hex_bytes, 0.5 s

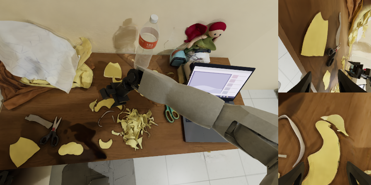R -47 659 203, -54 79 -27, -45 -1 89, 63. L -389 626 -112, 18 50 85, 11 -86 49, 39. Camera 693, 14 92 36, 99 -15 0

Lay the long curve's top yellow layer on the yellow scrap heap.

7AD7F887481B7DB7F148D8008008008008008008CB
